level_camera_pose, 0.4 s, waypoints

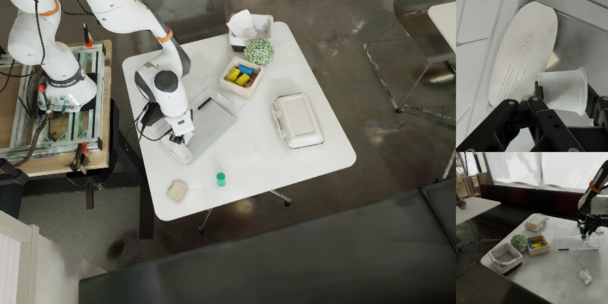R -179 1146 650, 2 100 5, 39 -5 92, 44. Camera 1200, -2 89 45, 100 2 0
R455787412502600505539495592044

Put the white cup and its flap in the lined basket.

R461767427503600505542494591004
